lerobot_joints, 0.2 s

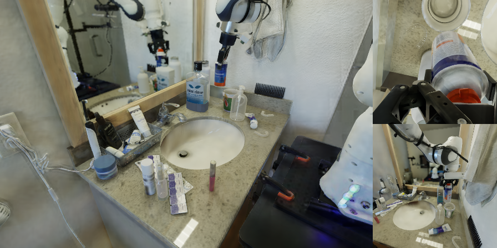R joints -30 22 2 -100 8 130 -52, 620 -305 236, 17 4 -98, -30 95 -1, 65. Camera 108 587 489, 55 -66 -50, -77 -64 -1
{"j1.pos": -30.0, "j2.pos": 22.3, "j3.pos": 2.2, "j4.pos": -99.6, "j5.pos": 7.7, "j6.pos": 130.1, "j7.pos": -51.5, "grip.pos": 74}

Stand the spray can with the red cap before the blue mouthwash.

{"j1.pos": -30.1, "j2.pos": 26.4, "j3.pos": 2.4, "j4.pos": -93.8, "j5.pos": 7.8, "j6.pos": 127.1, "j7.pos": -52.7, "grip.pos": 29}
